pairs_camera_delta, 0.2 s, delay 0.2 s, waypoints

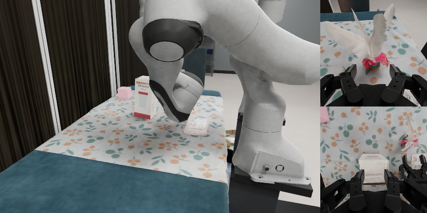R -51 -244 1088, 0 94 34, 94 12 -33, 39. L 109 -32 1093, 28 27 92, 94 11 -32, 65. Camera 437, 0 -94 -34

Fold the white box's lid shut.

done
